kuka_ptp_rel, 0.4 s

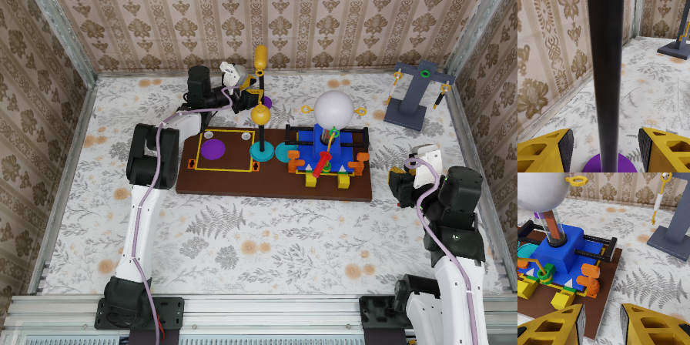R joints -11 35 29 -21 -24 -11, 265 -291 200, 87 23 -43, 25 -97 -1, 23. L joints -12 153 114 27 51 10, 615 35 89, 43 -89 -14, -90 -44 0, 44. Camera -171 2 959, 50 3 -87, 0 -100 -3

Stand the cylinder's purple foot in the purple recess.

R: GRIP(24.1)
L: PTP_REL {A1 -0.48, A2 0.86, A3 1.58, A4 -0.32, A5 -0.28, A6 0.11}
L: GRIP(43.7)
